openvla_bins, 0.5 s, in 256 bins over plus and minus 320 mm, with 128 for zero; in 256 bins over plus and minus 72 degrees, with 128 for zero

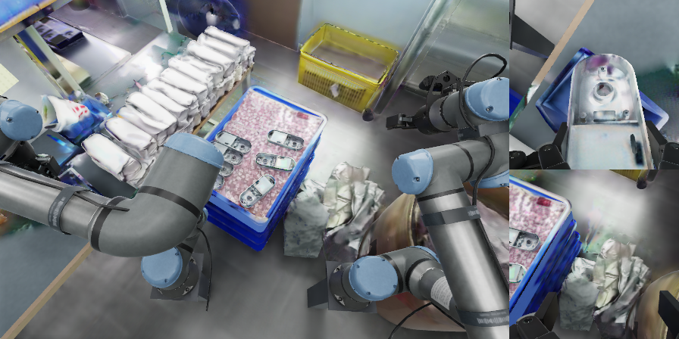R 428 -120 787, 2 1 100, 100 7 -2, 87. L -601 37 790, -1 63 77, -100 5 -4, 66. Camera 1046, 1 -49 -87

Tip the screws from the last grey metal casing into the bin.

128 128 128 128 128 128 254 129 120 129 126 131 136 105
